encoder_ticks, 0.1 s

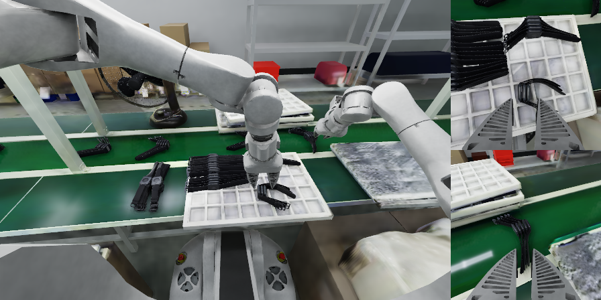R joints -52 -42 -15 -90 90 -58 -58, 453 -406 107, 65 -20 -73, -30 -95 0, 28. L joints -21 19 114 -112 -173 0 59, 176 -98 98, 21 -16 -97, -11 -98 14, 47. Base. Camera -234 25 555, 79 0 -61, -1 -100 -1
1457,1568,1882,1027,3068,1391,1386,28,1812,2259,3343,768,79,2043,2717,47,0,0,2048

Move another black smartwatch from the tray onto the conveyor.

done
